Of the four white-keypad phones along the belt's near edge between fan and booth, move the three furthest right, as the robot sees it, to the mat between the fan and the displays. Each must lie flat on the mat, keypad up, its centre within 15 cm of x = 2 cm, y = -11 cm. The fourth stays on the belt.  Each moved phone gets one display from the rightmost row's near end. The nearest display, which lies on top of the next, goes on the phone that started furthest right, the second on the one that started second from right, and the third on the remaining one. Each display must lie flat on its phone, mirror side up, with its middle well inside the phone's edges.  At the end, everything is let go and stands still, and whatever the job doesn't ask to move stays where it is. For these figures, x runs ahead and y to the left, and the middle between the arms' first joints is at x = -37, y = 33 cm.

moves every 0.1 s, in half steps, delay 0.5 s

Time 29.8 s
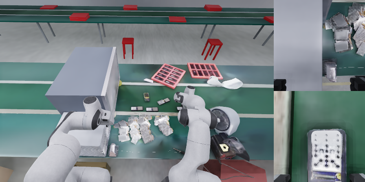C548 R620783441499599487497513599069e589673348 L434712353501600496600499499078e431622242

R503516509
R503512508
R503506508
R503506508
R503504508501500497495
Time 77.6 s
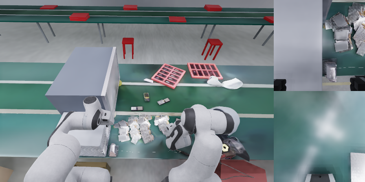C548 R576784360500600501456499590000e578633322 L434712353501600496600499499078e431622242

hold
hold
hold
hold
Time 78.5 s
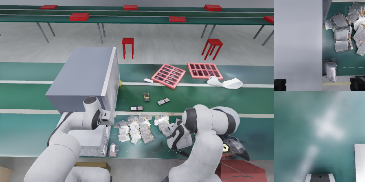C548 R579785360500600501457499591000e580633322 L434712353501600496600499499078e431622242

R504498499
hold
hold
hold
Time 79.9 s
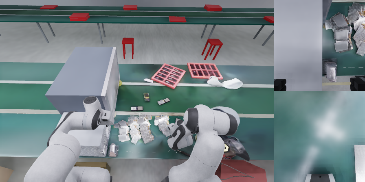C548 R579784360499600499457500590000e582632321 L434712353501600496600499499078e431622242

R533500522497494499509
R515512514
R504522507
R499528503
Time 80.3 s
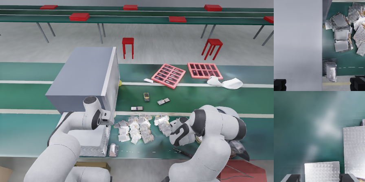C548 R583780363499600500457500590045e586630316 L434712353501600496600499499078e431622242

R498528501
R497522503
R497516503
R497512503
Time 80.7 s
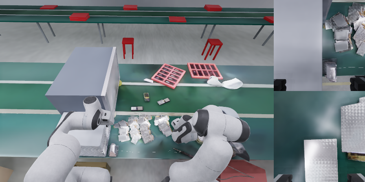C548 R590778368501600501456500590064e588630316 L434712353501600496600499499078e431622242

R497508503
R497508503
R495506504
R497506503
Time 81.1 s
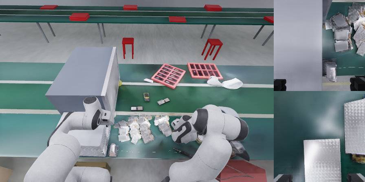C548 R591781367500600499456501590063e589631318 L434712353501600496600499499078e431622242

R499504503
hold
hold
hold
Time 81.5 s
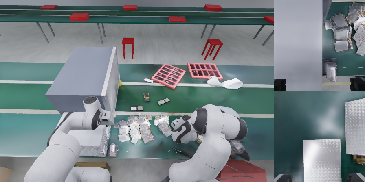C548 R591781368501600499455501589063e589632318 L434712353501600496600499499078e431622242

hold
hold
R501504504
R503508508501498502500
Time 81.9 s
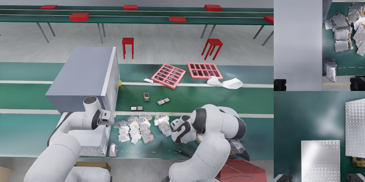C548 R590782368500600499454501589063e589632319 L434712353501600496600499499078e431622242

R503512508
R502514506
R501516502
R503516501
R503514501
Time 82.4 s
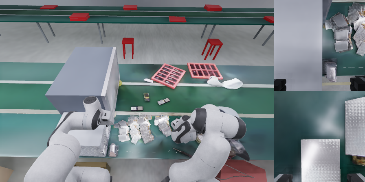C548 R591782368500600499454501589063e589633320 L434712353501600496600499499078e431622242

R501512502
R501508502
R498504501
R498504501
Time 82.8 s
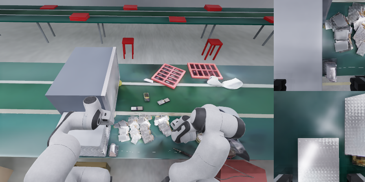C548 R591784369500600499453501588063e589634321 L434712353501600496600499499078e431622242

R498504501
R498504501
R498504501
R498504501
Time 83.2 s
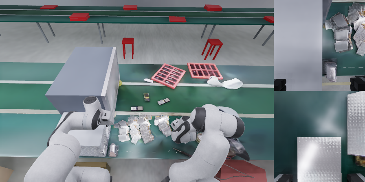C548 R591785369499600499453500588063e590635322 L434712353501600496600499499078e431622242

R498504501
R498504501500500500495
R498504501500500500495
R498504501500500500495
R500504500499500498495
R500504500499500498495
R500504500
R499504498
R499504498
R499504498
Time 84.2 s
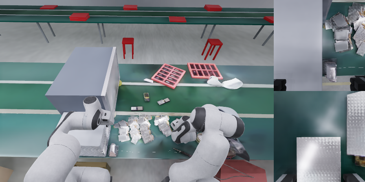C548 R591785369499600500453500588054e590635322 L434712353501600496600499499078e431622242

R499504498498502501495
R499504498498502501495
R499504498498502501495
R499504498498502501507
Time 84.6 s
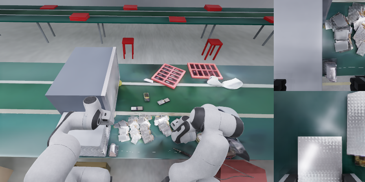C548 R591785369500600500453500588049e589635322 L434712353501600496600499499078e431622242

R499504498
R499504498
R499504498
R499504498
R499504498
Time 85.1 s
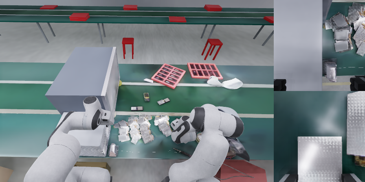C548 R591785369500600500453500588049e589635322 L434712353501600496600499499078e431622242

R499504498
R499504498
R499504498
R499504498
R500492500
R500480500
R508458504498498501500
R515438507498494501500
R538422519499484498500
R560410526501476497500
R591420538501462496500
R612438548501454496500
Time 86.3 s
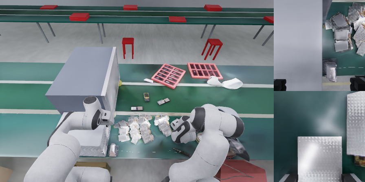C548 R591785369499600499453500588049e590634321 L434712353501600496600499499078e431622242

R633458562501444496500
R644474575499438498500
R645486583500434500500
R641498589499436503500
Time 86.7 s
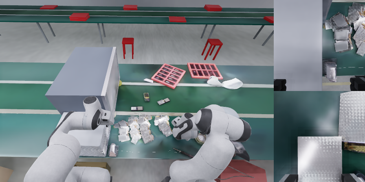C548 R595779373498600499447500585049e594632317 L434712353501600496600499499078e431622242

R622504583499442503500
R604508576499450503500
R575514559498460501500
R553516543497470499500
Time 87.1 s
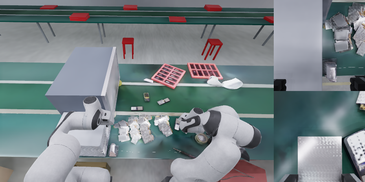C548 R615772382501600500426500567049e601632313 L434712353501600496600499499078e431622242

R531520528497478499500
R516520516497484497500
R511514507499488496500
R510508503498490494500
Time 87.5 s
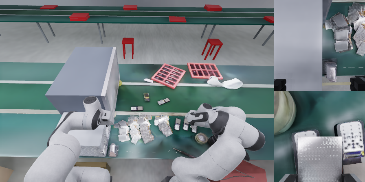C548 R633774393499600500411499545049e611640315 L434712353501600496600499499078e431622242

R511500501498492494500
R511498501500492494500
R510496499500494494500
R508498499500494494500
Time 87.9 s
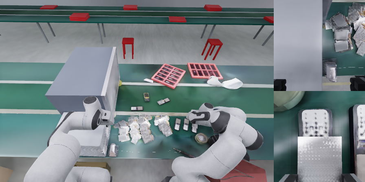C548 R637779397497600500408497538049e616646318 L434712353501600496600499499078e431622242

R508498499502494493500
R508502497502494493500
R506502498502494493500
R506502498502494493500
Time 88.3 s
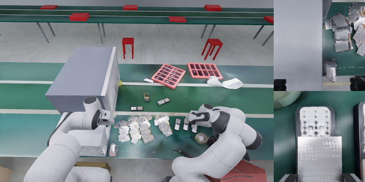C548 R637782396496600499407497537049e618648319 L434712353501600496600499499078e431622242

R506502498502494493500
R506502498502494493500
R506502498502496493500
R506502498502496493500
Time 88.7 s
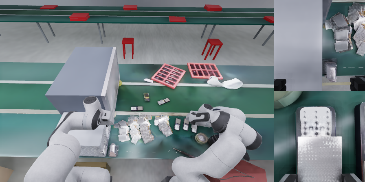C548 R637782396497600499407497537049e618648319 L434712353501600496600499499078e431622242

R506502498502496495500
R506502498502496495500
R504500499502496495514
R500498500502496495508
R500488500502496493505
R506478498502496493500
R501458496502498493500
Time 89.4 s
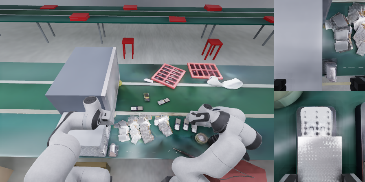C548 R637782396497600499407498536049e618648319 L434712353501600496600499499078e431622242

R494438494500500494500
R473426488500506494500
R455416480500512494500
R421424462498522494460
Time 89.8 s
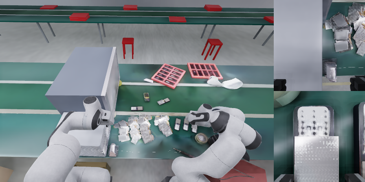C548 R637782397497600499407497536058e617648319 L434712353501600496600499499078e431622242

R397438447499530496460
R368450435499538496460
R351456431499542496479
R341458426498546494500
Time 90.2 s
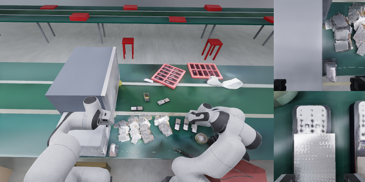C548 R636780398497600500407498537057e616647319 L434712353501600496600499499078e431622242

R342458423499548492500
R347458424499548492500
R351458424501550491500
R363458427502546493500
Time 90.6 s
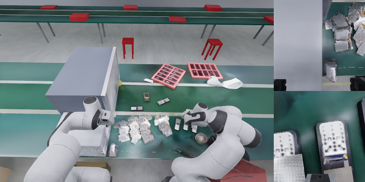C548 R621777395497600500414497551000e610641318 L434712353501600496600499499078e431622242

R375460431502544493500
R398462438502538493500
R418464446504534492500
R447474457504526494500
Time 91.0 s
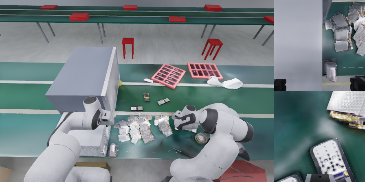C548 R596776387496600498428499570000e598635319 L434712353501600496600499499078e431622242

R467482465504518494500
R486492473505512496500
R499498479505508496500
R505500484505504496500
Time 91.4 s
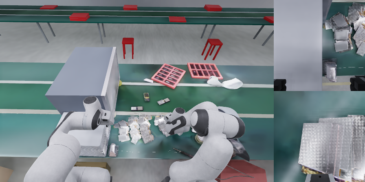C548 R575776380497600497444500583000e587631318 L434712353501600496600499499078e431622242

R506502485
R502500489
R501498489
R499494490
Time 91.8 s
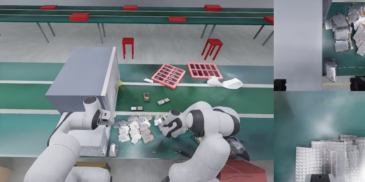C548 R568776377498600498452501588000e582630319 L434712353501600496600499499078e431622242

R499492492
R501490491
R501490491
R501490491
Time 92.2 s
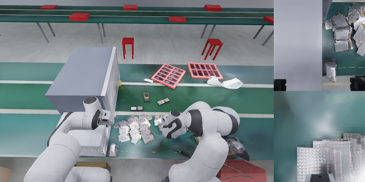C548 R569778376498600498454501589000e581631319 L434712353501600496600499499078e431622242

R501490491
R502490493
R502488495
R501488497
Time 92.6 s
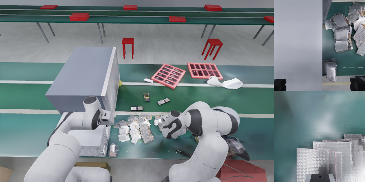C548 R569778376499600499454501589000e581631320 L434712353501600496600499499078e431622242

R502488499
R502490499
R502494499
hold
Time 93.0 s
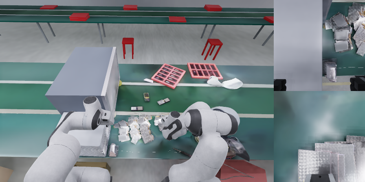C548 R569778375499600499453500588000e581631320 L434712353501600496600499499078e431622242

hold
R500504500
R500504500
R500504500
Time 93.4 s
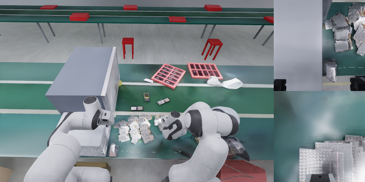C548 R569777375499600500453499588000e580630319 L434712353501600496600499499078e431622242

hold
hold
hold
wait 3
R498506511
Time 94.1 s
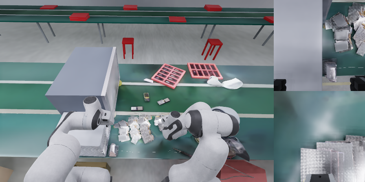C548 R569776375500600500453499588000e580630318 L434712353501600496600499499078e431622242

R497510522
R497514522
R496516520
R498522511
R498526507
R498526507
R499526509
R498522511
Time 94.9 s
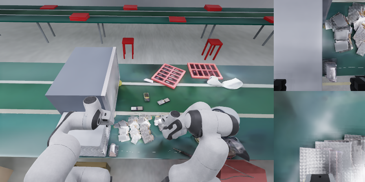C548 R569776375500600500453500588000e580630318 L434712353501600496600499499078e431622242

R498520513
R498516513
R496516514
R496514514
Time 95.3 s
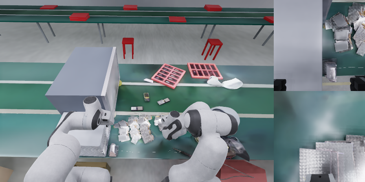C548 R569777375500600499454501589000e580630319 L434712353501600496600499499078e431622242

R496514514
R498514513
R499512509
R498510507
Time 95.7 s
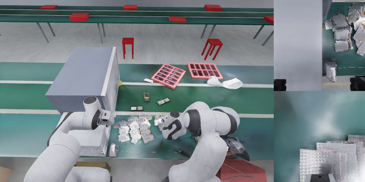C548 R569778375501600499454501589000e580631320 L434712353501600496600499499078e431622242

R498508507
R502510499
R504510494
R508512487
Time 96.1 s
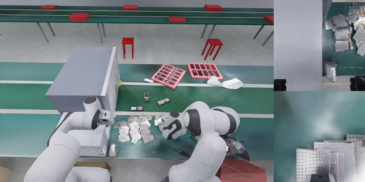C548 R569779376500600499453501588000e580632321 L434712353501600496600499499078e431622242

R510514480
R514518472
R516522467
R516524461494502500500
R515524457491502499500
R512524456489502498500
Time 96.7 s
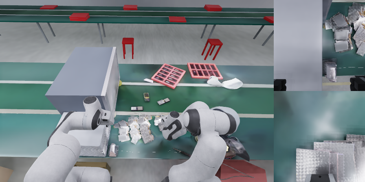C548 R569779376500600500453500588000e580632321 L434712353501600496600499499078e431622242

R512526454486500496500
R511526452484500497500
R512528447484500495500
R513528445482500496500
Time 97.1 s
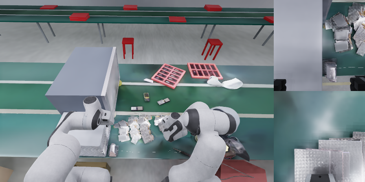C548 R571780374500600501453499588000e580632321 L434712353501600496600499499078e431622242

R513528440481500494500
R500500500500500500500
R500500500
R498496505
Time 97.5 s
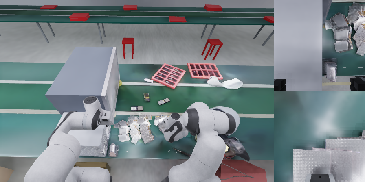C548 R572781372502600499453502588000e580632321 L434712353501600496600499499078e431622242

R498496505
R497496503
R498496501
R500508494488502496500
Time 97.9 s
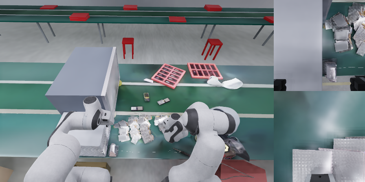C548 R573782371503600497453504588000e579632321 L434712353501600496600499499078e431622242

R503518484474502492500
R505520477474502492500
R503518478482502496500
R503522472487504498500
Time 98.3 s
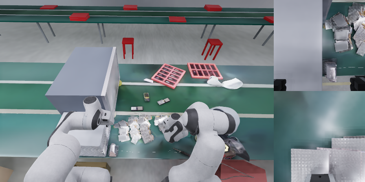C548 R573782371503600498453504588000e579632322 L434712353501600496600499499078e431622242

R505526466489504499500
R509526459489504499500
R511526452489504499500
R512524447490504501500
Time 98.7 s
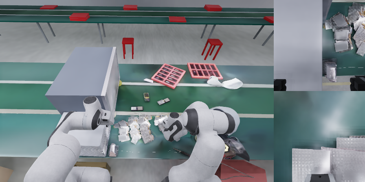C548 R574782370506599492453510587000e579632322 L434712353501600496600499499078e431622242

R511522446492502501500
R509518446494502500500
R507514451
R509512446494500500500
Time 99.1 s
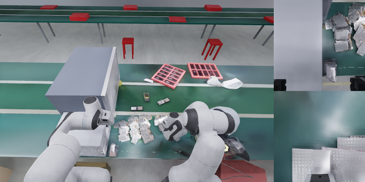C548 R574782370507599490453512588000e579632322 L434712353501600496600499499078e431622242

R511512439492500501500
R513512432492500501500
R515512427492500501500
R517512420489502499500
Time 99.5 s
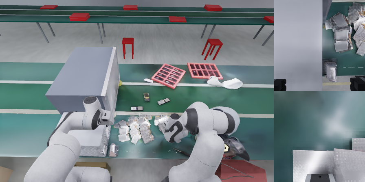C548 R575784367507599489454513588000e579633322 L434712353501600496600499499078e431622242

R519512413487502498500
R518510416487502498500
R517512414487502498500
R517512414487502498500
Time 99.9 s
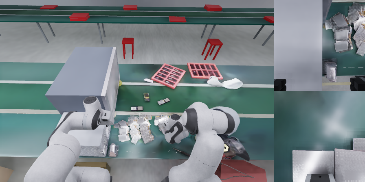C548 R575784366506599491453511588000e579633322 L434712353501600496600499499078e431622242

R514512417487502498500
R515512414485502499500
R515512414485502499500
R513512415485502499500
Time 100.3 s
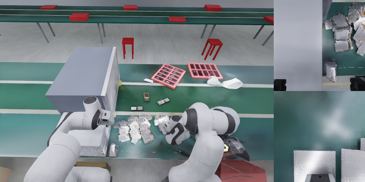C548 R576784364506600492453510588000e579632322 L434712353501600496600499499078e431622242

R513512420485502499500
R509512423485502499500
R509512427485502499500
R509512429485500499500
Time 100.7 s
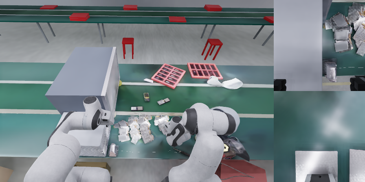C548 R577784362506600493454510588000e579632321 L434712353501600496600499499078e431622242

R508510430487500498500
R508510430487500498500
R508510430485502499500
R508510430485502499500
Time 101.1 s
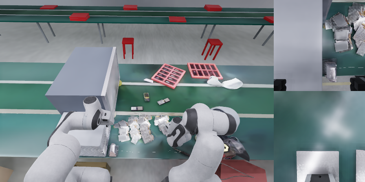C548 R578784361506600492454510588000e579632321 L434712353501600496600499499078e431622242

R508510432485502499500
R502502470490502501500
R498492505493502504500
R499480504498500505500
